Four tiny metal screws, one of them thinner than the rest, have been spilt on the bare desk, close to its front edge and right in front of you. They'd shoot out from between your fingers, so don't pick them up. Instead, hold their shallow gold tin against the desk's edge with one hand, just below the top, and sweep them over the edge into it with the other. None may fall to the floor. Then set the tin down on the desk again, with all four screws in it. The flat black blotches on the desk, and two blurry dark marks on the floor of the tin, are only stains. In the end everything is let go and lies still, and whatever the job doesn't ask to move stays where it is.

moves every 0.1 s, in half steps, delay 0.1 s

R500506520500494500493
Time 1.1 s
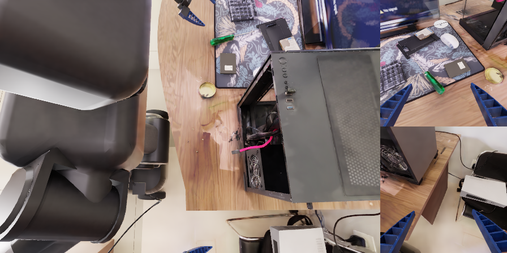C577 R520661184574560531538501407102e409615191 L518662392576558470462502407102e416639374

R501510542500490500493
R501520584500480500500
R501526614502472498500
R501530641502464498500
R502532649502462498500
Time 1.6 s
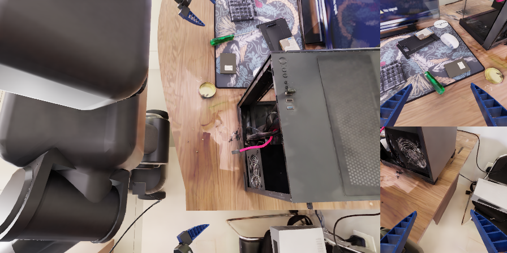C577 R520666202568560542552501415096e410618192 L518662392576558470462502407102e416639374

R504530653502462498500
R502530653502462498500
R502530655502462498500
R502530655502462498500
R501528657504460498500
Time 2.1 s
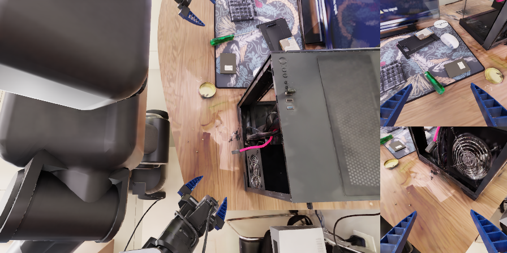C577 R520676239551560562577501436096e419626190 L518662392576558470462502407102e416639374

R499528656504460498500
R500530652502460498500
R500530654502460498500
R502530653504460498500
R502530653504460498500
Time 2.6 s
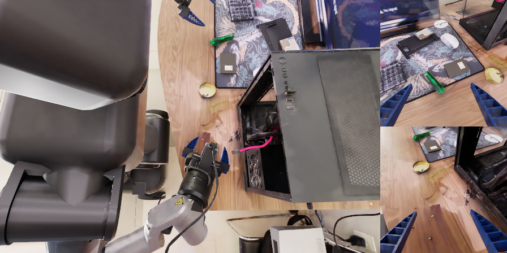C577 R519685277527559576594501466096e442642195 L518662392576558470462502407102e416639374

R502534647502462498500
R501534643502464498500
R499534632500466500500
R500534626500468500500
R502534621500470498500
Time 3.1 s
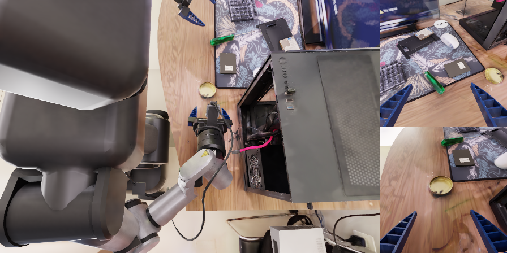C577 R519693309505557582600500494096e465653211 L518662392576558470462502407102e416639374

R503534617500472500500
R503524589500480500500e580482557
R503516562500486500500e566478531
R502514524498492498500
R501506508
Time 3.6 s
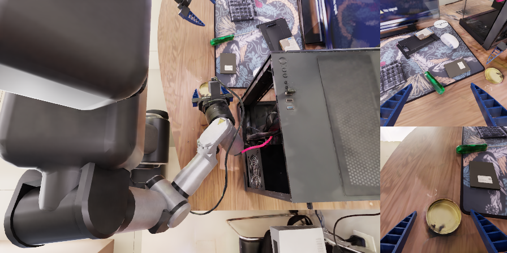C577 R520700334487557581599500515096e484651228 L518662392576558470462502407102e416639374

hold
hold
hold
hold
R498508498500498500484
R496516494500496500484
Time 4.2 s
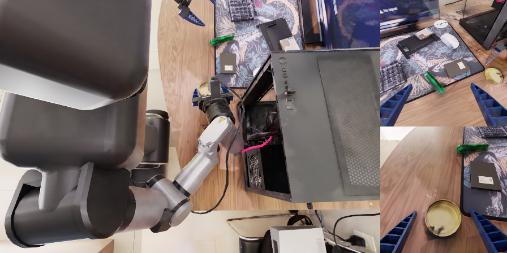C577 R520701335487557581599499516092e486650229 L518662392576558470462502407102e416639374

R498518494500498502491
R500518496e519490487
R500510500e519490487
R500508494
hold
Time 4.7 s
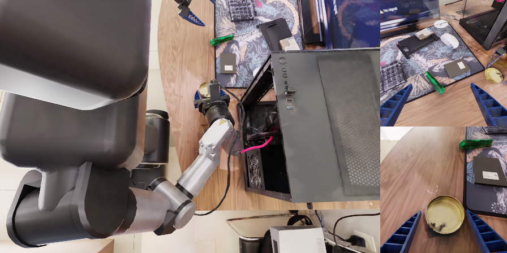C577 R519705334486557581598500517080e488649228 L518662392576558470462502407102e416639374

hold
hold
hold
R502500500500500498478
R500500500500500498478
R500500500500498500488
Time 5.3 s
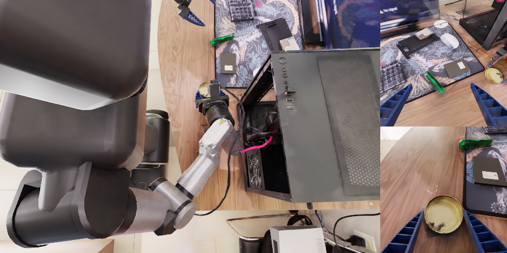C577 R519705334486557581598500517070e488649228 L518662392576558470462502407102e416639374

R500502500500500500490
R500502500500500500490
R500500500500500500490
hold
hold
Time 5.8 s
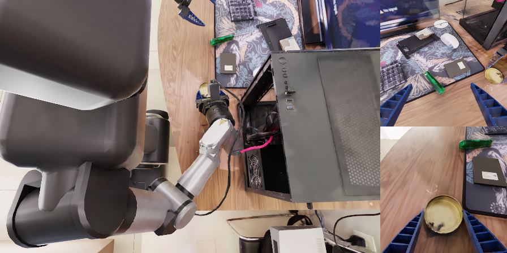C577 R519705334486557581598499518068e488649227 L518662392576558470462502407102e416639374

R498488498 L499504482496500504460
R496472496 L497510466491500509460
R484472473500506498490 L492520427482504519461e475468514
R470482451500512498490e464504427 L490528399476504526480e472458522
R452492428500516500490e435506409 L486536376473506532491
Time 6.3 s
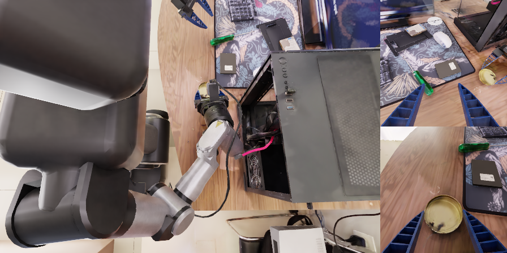C577 R517700331488557581599500514068e484649222 L517665382570562464463489408055e414636375

R442494417500518500490 L487536367471506534500
R437496413500520500490 L487534361469508534500e512486531
R439494411500520500490 L489534361469508534500e521488536
R437494415502520502490 L483536362469508534500
R434498416502522502490 L487532361467506531500
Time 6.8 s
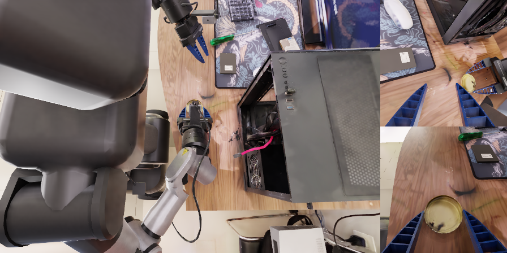C577 R504699310502558582600499497068e463647200 L514674349548567444470453417050e416633381

R430502422500522502490 L489534363467506533500
R425504430500522502490 L489534363467508533500e559534509
R424506442500520500490e384440471 L490536369467506533500e560534503
R424510448500520502490 L488540375467506533500
R423514454500522504490 L491540387472504528500
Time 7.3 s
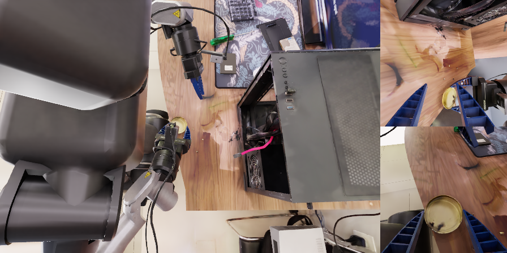C577 R487700292518557580598499479068e435635188 L511683315526559424486424437050e429642381

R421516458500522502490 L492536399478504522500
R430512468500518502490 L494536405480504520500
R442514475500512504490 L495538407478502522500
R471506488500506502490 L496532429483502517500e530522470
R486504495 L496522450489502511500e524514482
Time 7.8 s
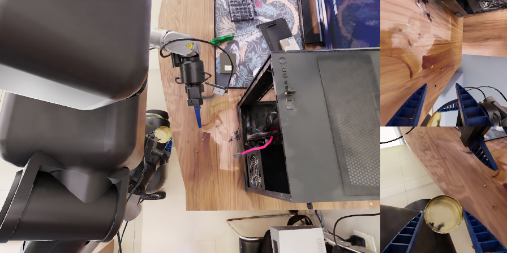C577 R472703284530557577593500464068e420622185 L509693291513547413502412453050e438652370

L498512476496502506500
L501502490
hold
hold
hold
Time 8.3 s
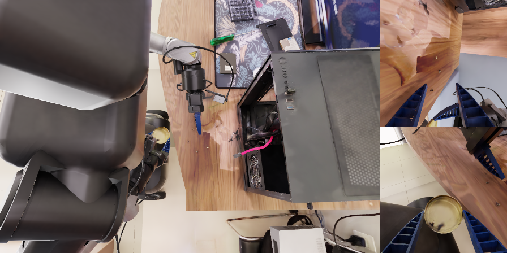C577 R471703284530557576593500464068e420621185 L509695286511544411505410456050e440653368

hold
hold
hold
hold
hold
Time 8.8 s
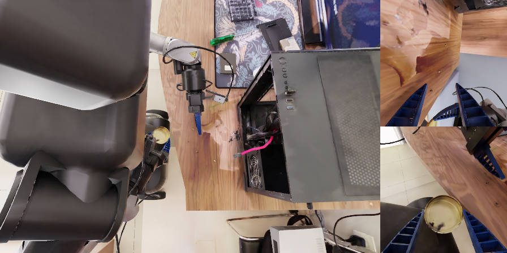C577 R471703284530557576593500464068e420621185 L509695286511544411505410456050e441653368

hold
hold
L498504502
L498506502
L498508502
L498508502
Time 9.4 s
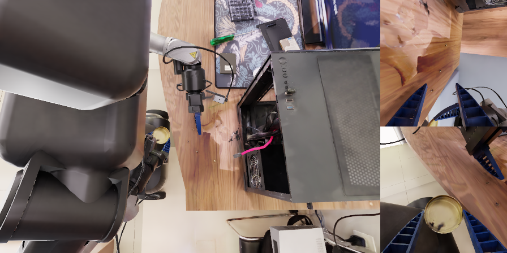C577 R471703284530557576593500464068e420621185 L509696286510544411505410456050e441654368

L500508502
L500508502
L500508502
L500506502
L500506500
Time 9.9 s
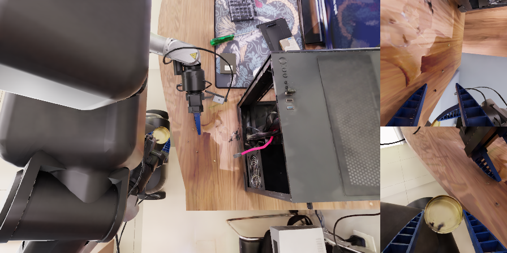C577 R471703284530557576593500464068e420621185 L508697287510544411505410456050e441654368

L500508500
L500508500
L502506500
L502506500
L502506500
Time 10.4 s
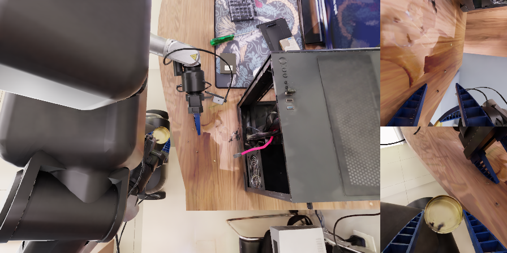C577 R471703284530557576593500464068e420621185 L508699287510544411505410456050e441654368

L500506500
L500506500
L500508500
L500500500
L500500500
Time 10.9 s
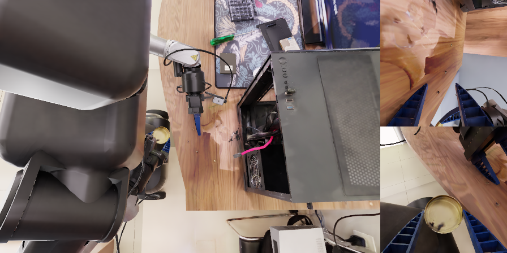C577 R471703284530557576593500464068e420621185 L508700286510543411505410457048e441654367

hold
hold
hold
R502510500
R502520498
R504520498
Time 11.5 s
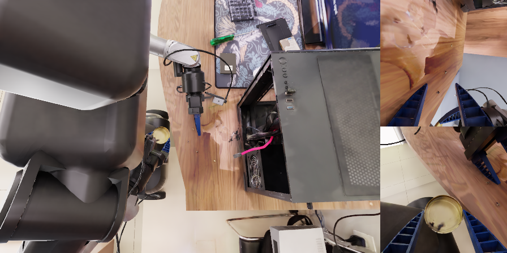C577 R471704284530557576593500464068e420622185 L508700286510544411505410456048e441654367

R506516498
R510508501
R512504503
R510502503
R506502500
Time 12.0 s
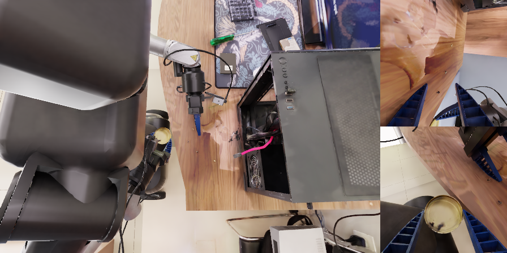C577 R473706284530557576593500464068e422624185 L508700286510544411505410456048e441654367

hold
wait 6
L490500501
L480502500
L466502497
L458502493
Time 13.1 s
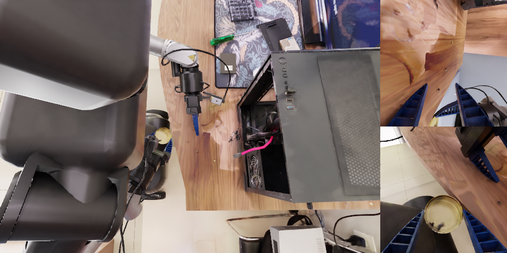C577 R473707284529557576593500464068e423624185 L506700286511544411505410456048e438653367

L455502490
L455502490
L454502492
L454502492
L454502492
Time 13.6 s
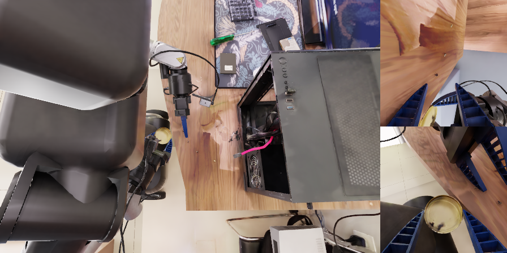C577 R473707284529557576593500464068e423624185 L496700284511544411505410456048e430651367

L455502490
L455502490
L452502492
L458502493
L466502493
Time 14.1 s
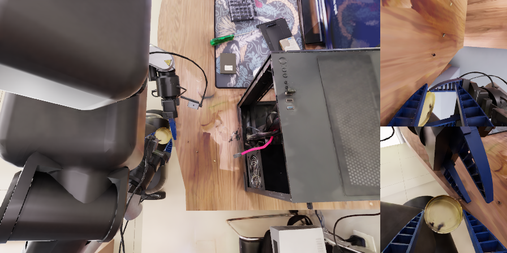C577 R473707284529557576593500464068e423624185 L484700282511544411504410456048e420646365

L480498496
L488492499
R500500494 L508484503
R501502490 L522480506
R504502480 L551486494
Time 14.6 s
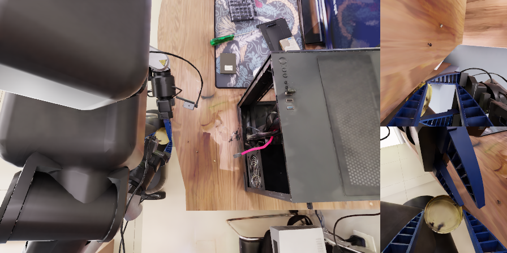C577 R473707283529557576593500464068e423624185 L481698281510544411506410456048e417644365

R504500474 L568496479
R505500468 L585498467
R505500466 L589500463
R507500466 L569506471
R507502468 L544516481
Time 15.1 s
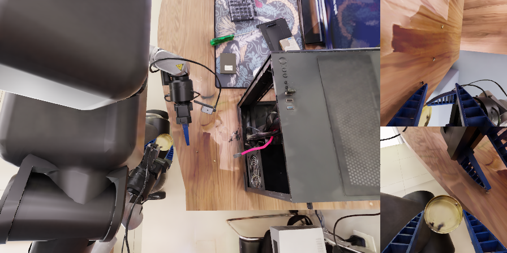C577 R474707276530557576593500463068e431620177 L499697276511544411505410456048e432653362

R506502478 L519518491
R505500486 L508512495e515500511
R503498492 L502506498e509498515
R502500496 L498504500
L500500500
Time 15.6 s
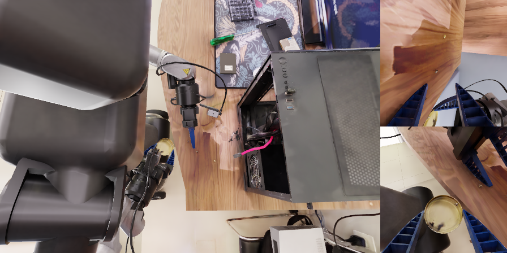C577 R475707272529557576593500464068e438617173 L503700274511544411505410456048e438655362

hold
hold
R500498500 L490500499
R498498500 L480500496
L465500491
L455500490
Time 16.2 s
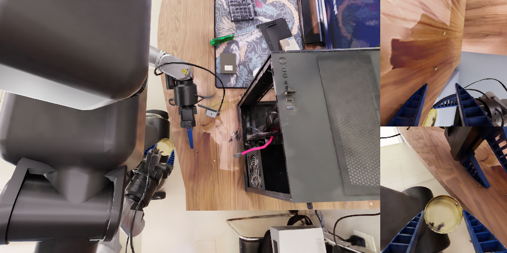C577 R475707272529557576593500464068e438617173 L501700274510544411505410456048e436655362

R500498500 L449500490
R502498500 L451502490e465482509
L451502490e465482509
L449502490
L456502492
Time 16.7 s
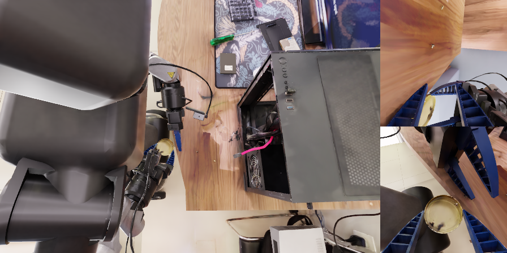C577 R475707272530557576593500464068e438617173 L489700271511544411504410456048e427651363

L464502493
L478496496
L486492499
R500498498 L508484503
R500498494 L520478504
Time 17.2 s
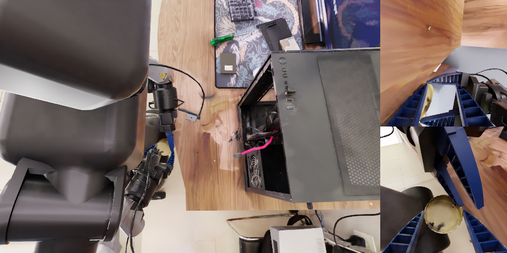C577 R475707272530557576593500464068e439617173 L483699270510544411505410456048e423649363

R501500486 L546484498
R504500480 L561496489
R504502474 L580500480
R504504470 L588500479
R505504468 L590498479
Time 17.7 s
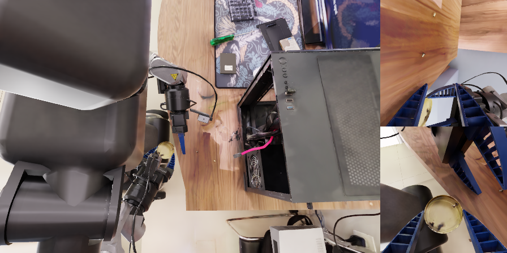C577 R476706268530557577593500463068e445614170 L496697268510544411505410456048e433654361

R507504466 L586498479e589520495
R506502470 L562506483e570510506
R506504474 L537516489
R506504480 L512518495
R505504486 L504510496
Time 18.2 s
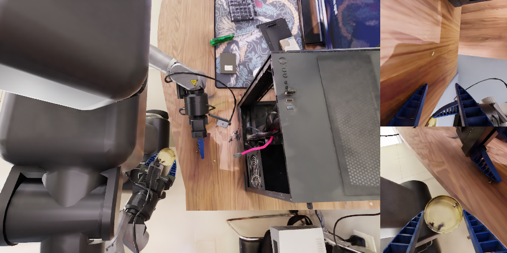C577 R477707262530557577593500464068e452611168 L512699264510544411505410456048e449658359

R503502492 L500504498e507498511
R502502494 Le507498513
R502502494
R502502496
R502502496
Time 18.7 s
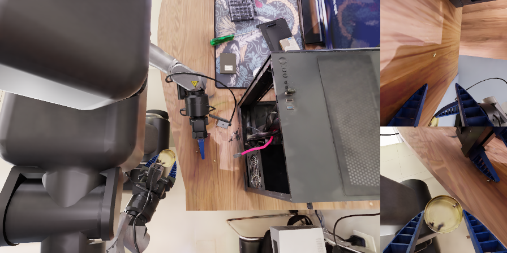C577 R478707261529557577593500464068e453610167 L512700264510544411505410456048e450658360

R502502496
R502500496
hold
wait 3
L490500497
L480500496
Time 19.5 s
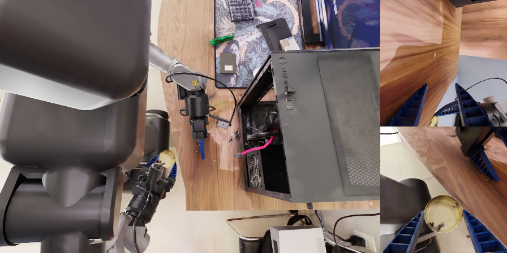C577 R478707260530557576593500464068e453610167 L512700264510544411505410456048e450658360

L466500493
L460500493
L457500491e471492514
L456500492e473492514
L454500492
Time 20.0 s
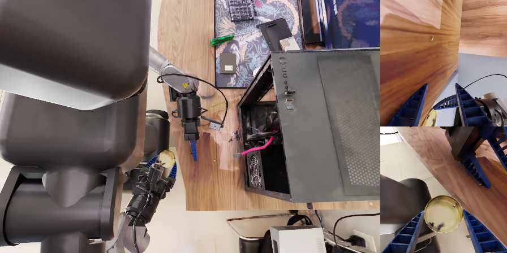C577 R478707260530557576593500464068e453610167 L504700262511544411505410456048e444657361

L457500491
L457500491
L456500492
L456500492
L456500492
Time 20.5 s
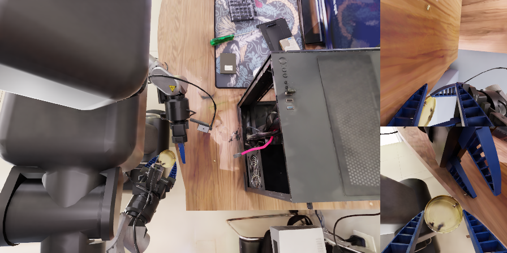C577 R478707260530557576593500464068e453610167 L493700260511544411505410456048e436655362

L460500493
L466500493
L478496496
L488490499
L508482503
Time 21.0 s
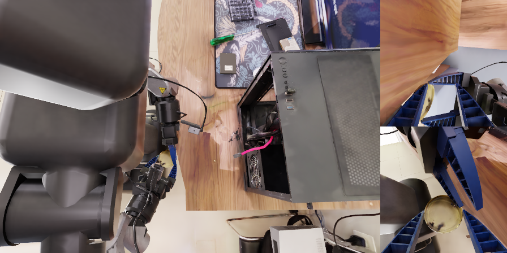C577 R478707260530557576593500464068e454610167 L486699258510544411505410456048e431653362

R500500498 L522478504
R500500494 L554486502500492498500
R501498490 L574494498500484498500e527514488
R501500486 L591498497500478498500e532516480
R501500482 L598498498500478498500
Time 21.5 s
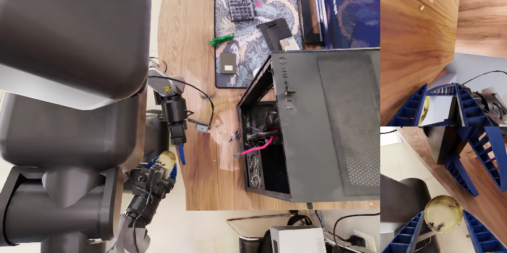C577 R478707259530557576593500464068e454609167 L496697258517544412509410457048e434655360

R502500480 L605498496500476498500
R502500480 L605498496500476498500
R502502480 L603498496498476498500
R503502482 L603498496500476498500e550512478
R503502484 L572506498500484500500e548508498
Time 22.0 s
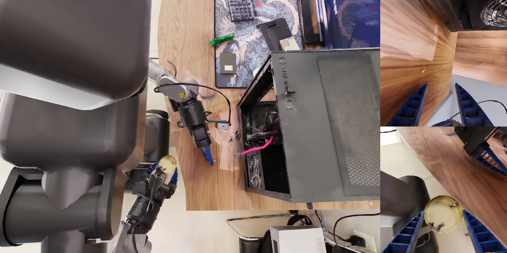C577 R479707255530557577593500464068e457607166 L519697257533544416516410459048e441658351

R503500486 L544512496500492496500
R503500490 L516520499
R503500492 L506512498e522500520
R502500496 L500506498e522498524
hold
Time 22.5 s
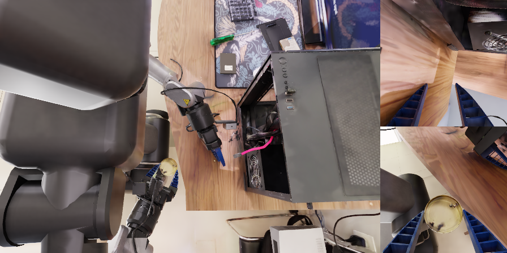C577 R479707252529557576593500464068e458605166 L530699257541543420520410462048e449659352

hold
hold
hold
L493500493500504500500
L485500487500508500500
L473500482500518500500
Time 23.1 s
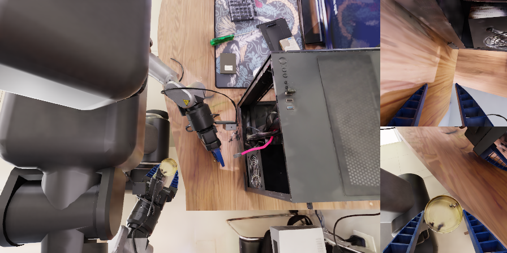C577 R479707252529557576593500464068e459605166 L529700256540543419519410461048e452659354

L465502481500526500500e551494536
L465502483502528500500e559490539
L465502483502528500500
L463500485500528500500
L463500487500528500500
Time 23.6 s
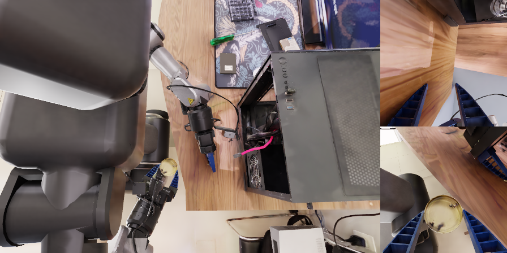C577 R479707252529557576593500464068e459605166 L521700252521543412510410458048e462657360

L463502491502528500500
L463500491502528500500
L466500493500524500500
L468500495500522500500
L470502498500520500500
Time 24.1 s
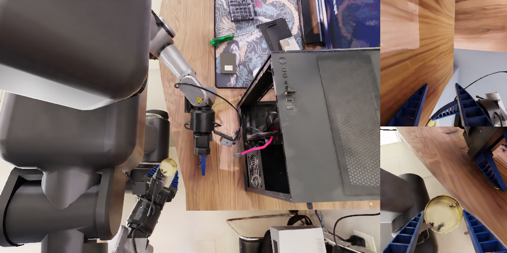C577 R479707252529557576593500464068e459605166 L511700249500544410500410456048e470656361

L474500498500518500500
L480500498500512500500
L486500499500508500500
L492500499
hold
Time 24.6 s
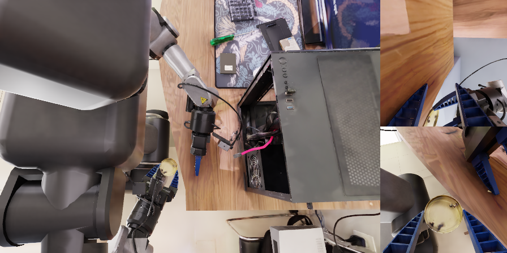C577 R479707252529557576593500464068e459605166 L507700249490544411495410457048e474655361

hold
hold
L486500499500508500500
L476500500500514500500
L464500501500508500500
L456500502
